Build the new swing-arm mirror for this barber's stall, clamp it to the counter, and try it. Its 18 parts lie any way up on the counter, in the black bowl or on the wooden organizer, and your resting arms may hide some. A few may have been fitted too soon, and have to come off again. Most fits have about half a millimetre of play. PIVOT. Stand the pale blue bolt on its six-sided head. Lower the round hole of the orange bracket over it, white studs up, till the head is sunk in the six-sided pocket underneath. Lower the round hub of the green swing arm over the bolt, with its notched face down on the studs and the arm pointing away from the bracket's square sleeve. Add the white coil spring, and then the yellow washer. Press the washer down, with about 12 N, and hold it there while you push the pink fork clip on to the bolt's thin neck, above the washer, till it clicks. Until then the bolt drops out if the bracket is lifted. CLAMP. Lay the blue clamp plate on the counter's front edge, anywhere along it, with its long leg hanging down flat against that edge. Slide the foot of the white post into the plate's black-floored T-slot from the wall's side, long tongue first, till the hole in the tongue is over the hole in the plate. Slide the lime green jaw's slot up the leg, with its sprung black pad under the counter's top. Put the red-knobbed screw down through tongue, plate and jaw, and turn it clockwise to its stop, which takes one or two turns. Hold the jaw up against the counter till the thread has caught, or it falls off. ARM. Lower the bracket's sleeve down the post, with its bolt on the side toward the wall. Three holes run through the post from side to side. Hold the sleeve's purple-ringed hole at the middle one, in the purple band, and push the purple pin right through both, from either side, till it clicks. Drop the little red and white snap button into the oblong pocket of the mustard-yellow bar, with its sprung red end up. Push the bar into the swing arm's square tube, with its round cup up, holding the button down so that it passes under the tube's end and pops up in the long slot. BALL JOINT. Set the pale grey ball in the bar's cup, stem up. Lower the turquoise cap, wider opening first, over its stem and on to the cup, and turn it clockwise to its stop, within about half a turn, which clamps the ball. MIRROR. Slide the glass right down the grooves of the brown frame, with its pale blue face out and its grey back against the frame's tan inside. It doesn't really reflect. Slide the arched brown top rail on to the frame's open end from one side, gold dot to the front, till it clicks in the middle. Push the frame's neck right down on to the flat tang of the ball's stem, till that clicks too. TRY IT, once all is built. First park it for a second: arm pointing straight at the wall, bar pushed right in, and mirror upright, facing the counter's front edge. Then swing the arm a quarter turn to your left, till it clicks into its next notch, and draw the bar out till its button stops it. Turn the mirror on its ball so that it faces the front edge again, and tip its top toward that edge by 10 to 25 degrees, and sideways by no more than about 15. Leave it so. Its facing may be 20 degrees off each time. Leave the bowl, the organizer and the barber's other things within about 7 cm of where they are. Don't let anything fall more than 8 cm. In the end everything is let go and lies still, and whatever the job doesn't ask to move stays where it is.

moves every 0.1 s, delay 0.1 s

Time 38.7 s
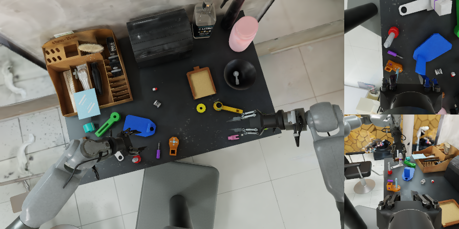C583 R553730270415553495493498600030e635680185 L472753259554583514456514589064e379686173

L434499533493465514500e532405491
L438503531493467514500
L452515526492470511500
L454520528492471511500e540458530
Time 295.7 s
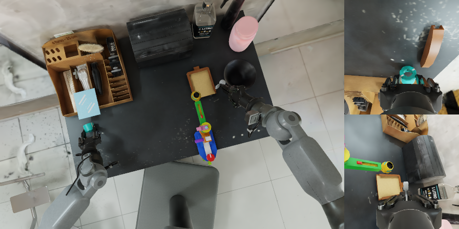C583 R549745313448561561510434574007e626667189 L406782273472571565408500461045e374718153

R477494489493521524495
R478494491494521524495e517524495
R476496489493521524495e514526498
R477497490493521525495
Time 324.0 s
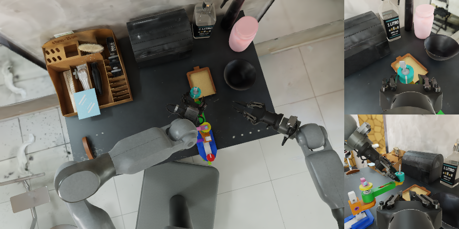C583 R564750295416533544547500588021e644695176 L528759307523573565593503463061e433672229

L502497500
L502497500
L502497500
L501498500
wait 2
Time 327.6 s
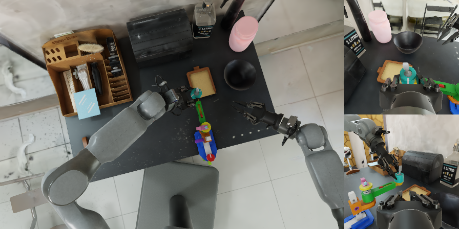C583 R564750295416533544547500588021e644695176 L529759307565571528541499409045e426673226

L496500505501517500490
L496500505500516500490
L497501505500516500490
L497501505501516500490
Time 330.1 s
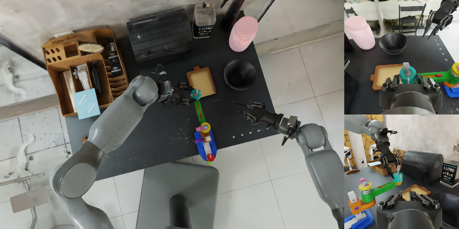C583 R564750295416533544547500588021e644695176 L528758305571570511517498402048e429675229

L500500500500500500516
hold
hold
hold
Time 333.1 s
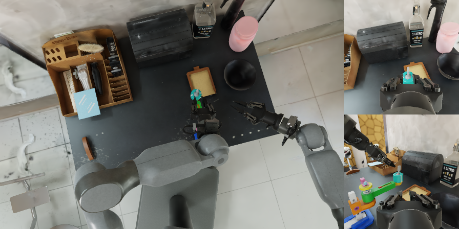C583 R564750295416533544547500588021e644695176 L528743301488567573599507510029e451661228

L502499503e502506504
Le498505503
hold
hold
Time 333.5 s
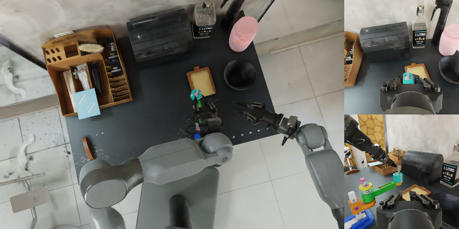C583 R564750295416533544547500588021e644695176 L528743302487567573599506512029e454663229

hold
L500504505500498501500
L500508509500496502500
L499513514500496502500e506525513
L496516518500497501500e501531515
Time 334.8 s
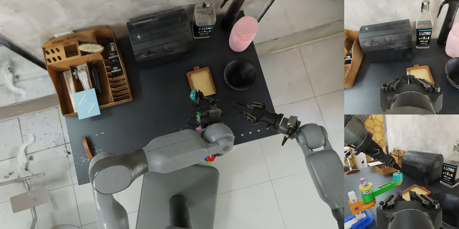C583 R564750295416533544547500588021e644695176 L527749309482567572598509517006e454674234

L500500500500500500495
L500500500500500500495
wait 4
L501500500501508499495
L501499500502515498495
L498500498503518498495
L500500496503518498495
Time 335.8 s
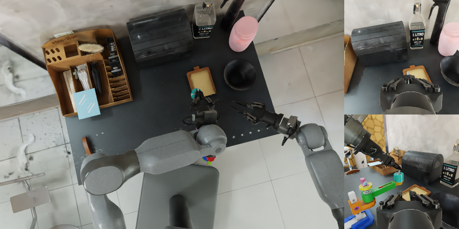C583 R564750295416533544547500588021e644695176 L528749310497565576600505500006e446674233

L500501496502518498495
L500501496502518498495e463507491
L499501496503518498495e464508490
L500502496502518497495
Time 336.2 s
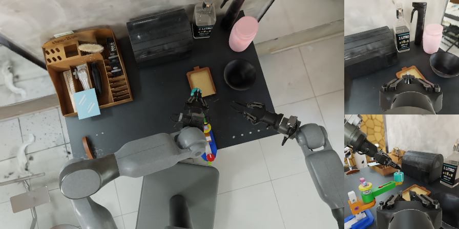C583 R564750295416533544547500588021e644695176 L529748309520561577596502473006e431675229

L499502496502518498495
L498501497503517498495
L498501497503517498495
L498501497502518498495
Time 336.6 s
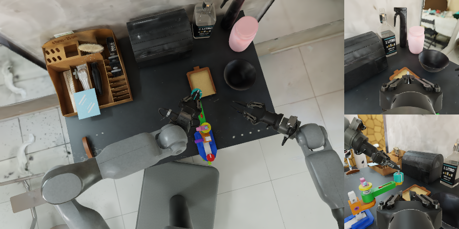C583 R564750295416533544547500588021e644695176 L529748308542557571586501449006e420678225

L498501498501510499495
L496501501
hold
hold
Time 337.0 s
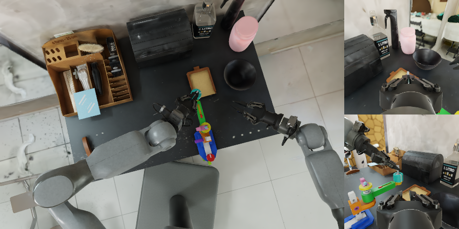C583 R564750295416533544547500588021e644695176 L529749308548556568581500442006e415679223

L500500500500500500520
L500500500500500500520
L500500500500500500517
L500500500500500500505
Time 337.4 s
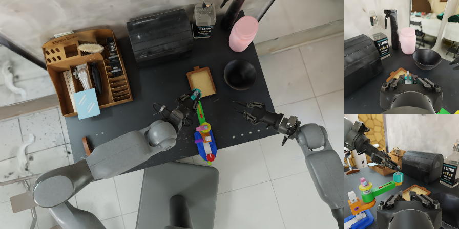C583 R564750295416533544547500588021e644695176 L529749308548556568581500442024e415679223

hold
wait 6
R499502502504495495505 L495494493
R498503504508491490505 L491489486
R496504508512487484500 L472486474503500505500
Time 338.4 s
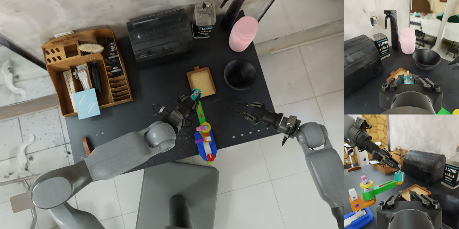C583 R563751295416536541541492591025e642694179 L527746306548555568581500442025e412678219

R494505509516483481500 L456488465506500510500
R493504511517481479500 L445499465509500516500
R493506511517481479500 L441510468511501520500
R493505511518481479500 L439518470512501522500
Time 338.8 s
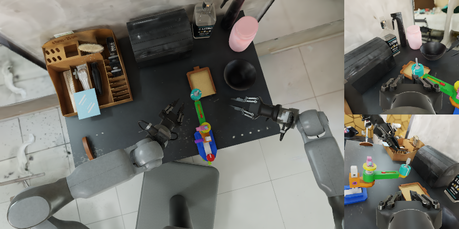C583 R561754298420552529509462592025e636689187 L505745294536555576579526444025e399676208

R493506510517482478500 L438519472513500522500
R493505511517482479500 L439522473512500522500e476503468
R492504511518481479500e484492515 L438523475512500522500e479503468
R493506511518481479500e486494513 L437524477512500523500
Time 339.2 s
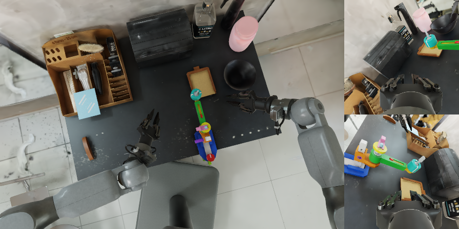C583 R560758301432569524470444577025e629684195 L478751286519546587564561454025e388680194

R490503511517481480500 L437525477512499523500
R491506510517481480500 L437526479512499522500
R490505510518481479500 L437527480512499522500e490502477
R491508508517481479500 L434528482512498523500e501487493
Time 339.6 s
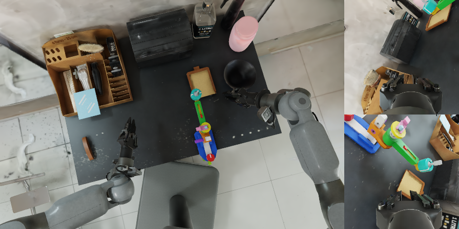C583 R558761306448581528435442549025e623681199 L453759278505530595540587470025e381686183

R490507507516480479500e493498506 L432529485512499524500
R491508509517481479500e494500505 L431530491512498524500
R487508509517481481500 L431530496512498524500
R489511508516480480500 L451523503508498516500
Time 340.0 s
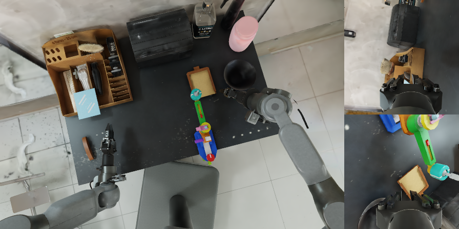C583 R556764311466587537410459514025e620679201 L428768275498510599509599490025e381686183

R490511509516480479500 L470516509503498509500
R491514511517481479500 L489504508502500504500
R489516512517481479500 L495502503
R491518509511486485500e484492509 Le498503496
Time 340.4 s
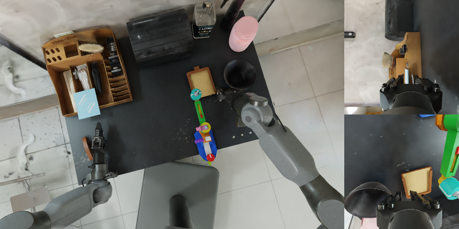C583 R553768317481583552402490481025e616677203 L420771277496507600501600493025e380691183

R492519507506491491500e483493509 Le498503495
R499510505503496495500
R500503502
hold
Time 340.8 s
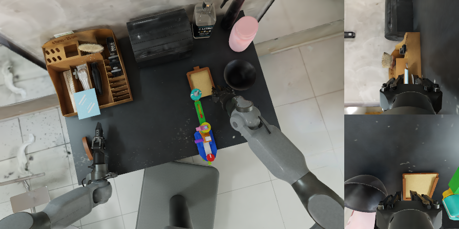C583 R551773318483582555404498473025e612676206 L420772277496507600501600493025e380691182

hold
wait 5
R499506504
R498512509
R496522513
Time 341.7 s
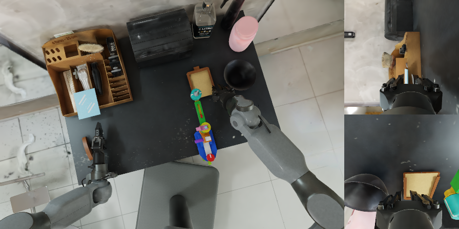C583 R551775321483582555404498473025e611678207 L420772277496507600501600493025e379692182

R495528516
R496523512e483509513
R497516507e487503508
R499506503
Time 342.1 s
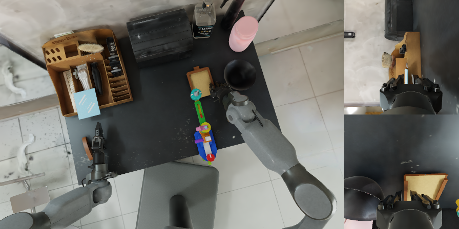C583 R550783326483582555404499473025e606681211 L420772277496507600501600493025e379692182

R499502501
R500501499500500499475
R500501499500500499475
R500501499500500500484
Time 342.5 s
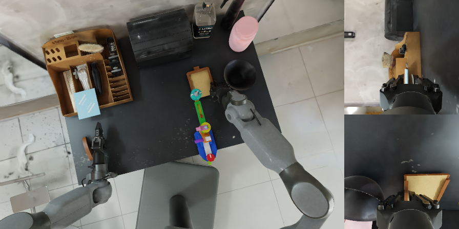C583 R550783326484582555404499473010e605681212 L420772277496507600501600493025e379692182

R500501499500500500492
R500501499500500500492
R500500499500500500492
R500500500
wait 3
L499500507
L499501515
L498501525
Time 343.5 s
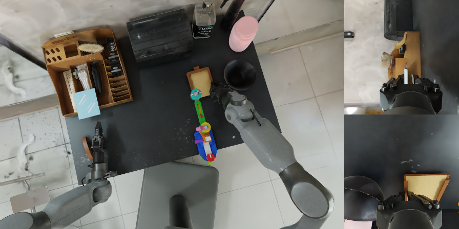C583 R550783326484582555404499473010e605681212 L420772280496507600501600493025e380692183

L498502530
L498500524
L499500515
L500502506e505495511
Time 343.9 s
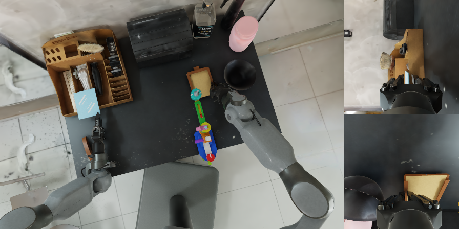C583 R550783326484582555404499473010e605681212 L419772289496507600500600493025e381693186

L501501502e504495508
L501500500499500500475
L500501499499499500475
L501500500500500500485
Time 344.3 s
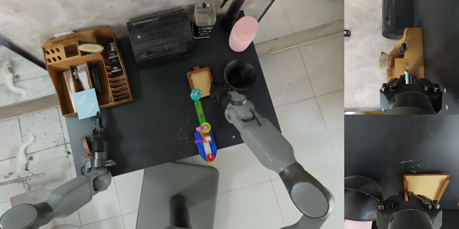C583 R550783326484582555404499473010e605681212 L419772290495507600500600493005e382692188

hold
hold
hold
hold
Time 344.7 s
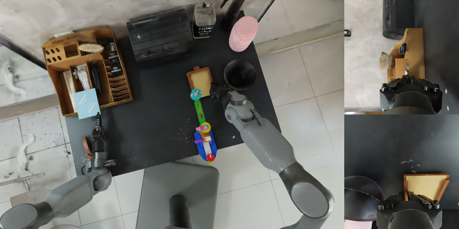C583 R550783326484582555404499473010e606681211 L419772290495507600500600493004e382692188

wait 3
R501496495
R502492491
R512490476500502500492
R522489465500504500492
R531492454500508500492
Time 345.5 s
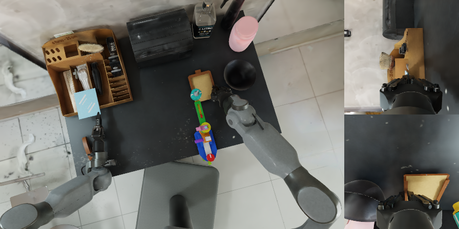C583 R554781317486582555403500475010e612678206 L419772290496507600500600493004e382692188

R536494449501511500492
R537496447500519501492
R539497449500527501492
R535497450500529500492
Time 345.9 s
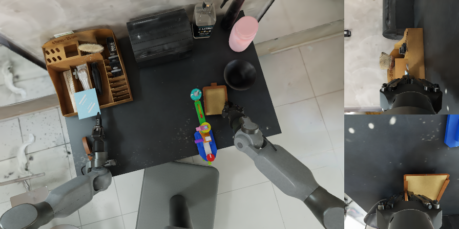C583 R570780298502582558400500504010e623674196 L419772290496507600500600493004e382692188

R533498450500529500492
R525498456500529501492
R517498462500529501492
R512498466500528500492
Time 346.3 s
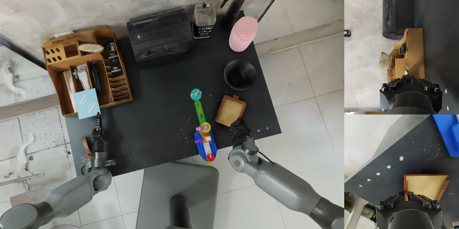C583 R583780279527582551412500548010e626673193 L419772290496507600500600493004e382692188

R509500466500527500492
R505504478500519500492
R501507488500511500492
R500504496500505500492e490494506
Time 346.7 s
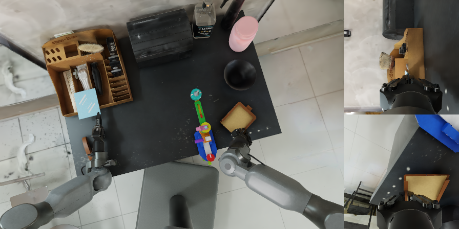C583 R587782269541582540430500572010e622673196 L419772290496507600500600493004e382692188

Re493493503
R500497503
R500498502
R500498502
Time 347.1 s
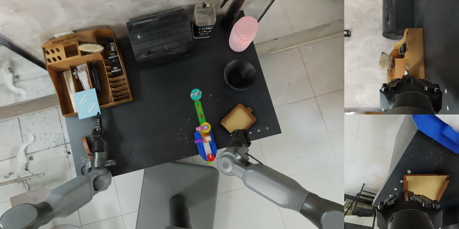C583 R586782269541582539431500572010e620672198 L419772290496507600500600493004e382692188

R500498502
R500498501
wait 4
R500502500
R500504500
R500504500
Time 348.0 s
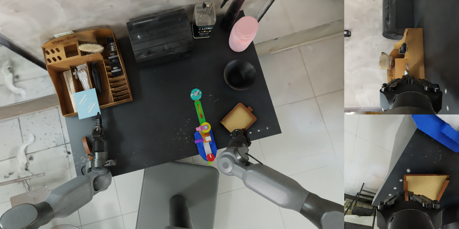C583 R586782269541582540431499572010e620672198 L419772290496507600500600493005e382692188

R500504499e494494502
R500503500e493492502
R502501500500500499518
R501501500500500499518
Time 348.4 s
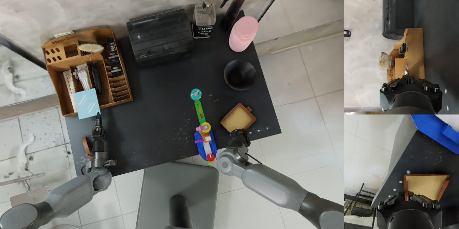C583 R586783269541582540431499572011e619670198 L419772290496507600500600493005e382692188

R501501499500500500514
hold
hold
hold
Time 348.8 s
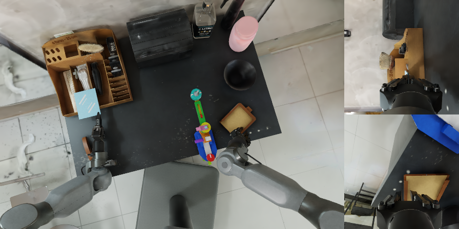C583 R586783269541582540431499572026e619670198 L419772290496507600500600493005e382691187

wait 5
R498496498 L500491500
R496493496 L500483500
R493482497498500502500 L501478500
R490473499497500504500 L502476502e505480501
R498470520491500511520e508487484 L503482503e507483508
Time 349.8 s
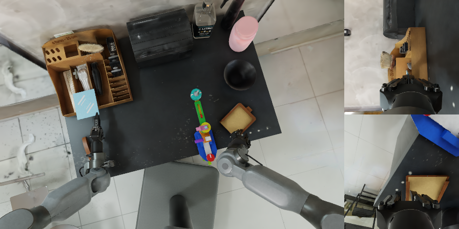C583 R584779266539584537431501572026e620668196 L418768289495510599501600490004e382688186

R507474536485501518520e509495488 L504488503
R519476552486504520514 L502493502
R520484553485504520500 L502493502
R519498546485503517500 L503492503e506493509
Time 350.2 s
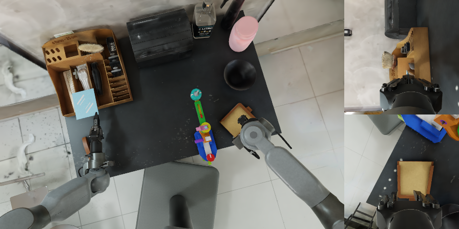C583 R588771280514598513429501571046e620669196 L418767289495509599500600491004e383684188

R517506543487503515500e473523535 L503492503e507492511
R509511528492502510500e474516528 L503496501
R508511519497502503500
R500507507
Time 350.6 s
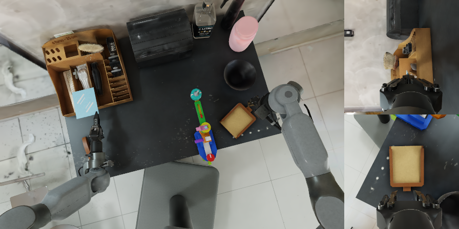C583 R593774292499600500431499572046e614676204 L419766289495508600500600492004e384683189

R499503503
R498500502
R499499502
R498499501
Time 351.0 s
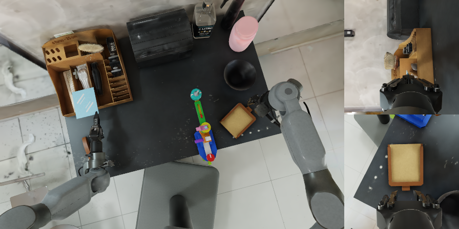C583 R593775292499600500431500573046e613677206 L419765290495507600500600493004e385683189

hold
hold
hold
hold
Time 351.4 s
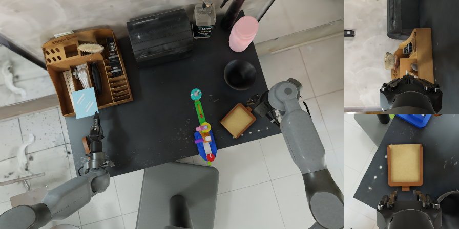C583 R592775292499600500431500572046e613678206 L419765289495508600500600493004e385683190

hold
R500507500
R500514500
R501525500
R501531499
R501525498e495505505
